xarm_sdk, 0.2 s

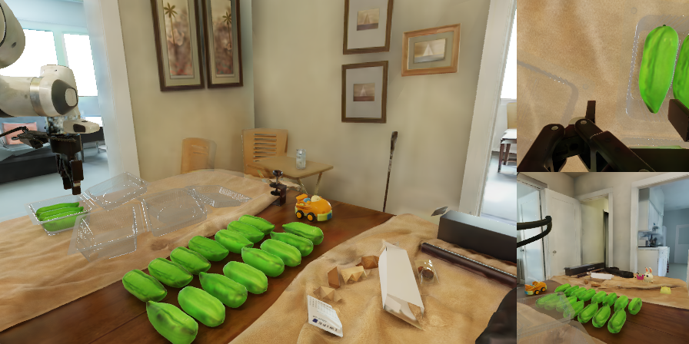R 390 597 139, -5 0 -100, -9 100 0, 72. Camera 201 -448 435, 64 72 -27, 75 -66 -2
arm.set_servo_cartesian([389.5, 597.2, 139.3, 179.8, -2.6, -174.6])
arm.set_gripper_position(690)

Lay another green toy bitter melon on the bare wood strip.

arm.set_servo_cartesian([378.7, 631.0, 132.2, 180.2, -5.9, -178.6])
arm.set_gripper_position(693)
